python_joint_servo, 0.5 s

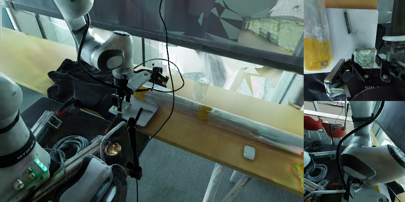R joints 1 27 -10 -139 10 159 -106, 434 -90 51, -12 -1 -99, -99 1 12, 66. Camera -152 -544 745, 66 34 -67, 47 -89 0
arm.servo_j([0.013, 0.468, -0.167, -2.431, 0.167, 2.772, -1.857])
arm.gripper.move(0.066)

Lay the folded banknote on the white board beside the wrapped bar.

arm.servo_j([-0.051, 0.525, -0.136, -2.383, 0.197, 2.827, -1.910])
arm.gripper.move(0.028)
